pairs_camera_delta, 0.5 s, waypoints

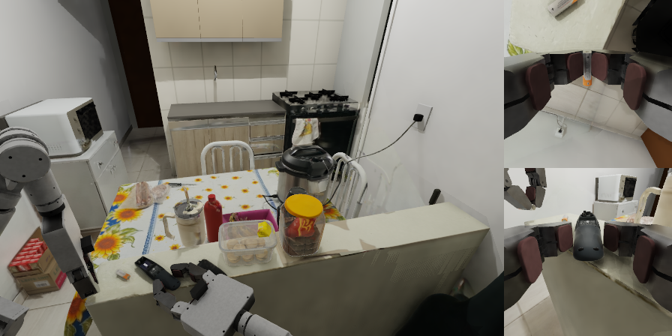R -263 334 732, -82 -11 56, 55 -37 75, 40. L -452 343 681, 0 87 49, 55 41 -73, 17. Base. Camera 666, 0 -88 -48

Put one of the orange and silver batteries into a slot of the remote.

R: position x=+0 y=+0 z=+0 rotation rx=+0.0 ry=+0.0 rz=-0.1 grip=-1 | L: position x=+68 y=-35 z=+21 rotation rx=+0.9 ry=+31.8 rz=+12.1 grip=-1 | base forward=+0 left=+0 turn_left=+0.0
